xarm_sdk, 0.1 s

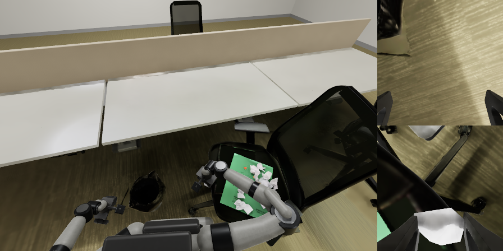R 273 -174 550, -8 -7 -99, 68 72 -11, 41. L 174 379 460, 0 -1 -100, -98 17 0, 89. Camera -117 -48 1466, 68 -4 -73, -6 -100 0
right.set_servo_cartesian([272.6, -173.6, 550.4, -173.8, -0.7, 136.5])
right.set_gripper_position(391)
left.set_servo_cartesian([174.1, 379.2, 460.1, 179.9, -0.5, -100.0])
left.set_gripper_position(839)

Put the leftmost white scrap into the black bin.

right.set_servo_cartesian([290.0, -140.2, 541.6, -175.0, 0.2, 136.8])
right.set_gripper_position(0)
left.set_servo_cartesian([174.2, 379.2, 460.1, 179.9, -0.6, -99.9])
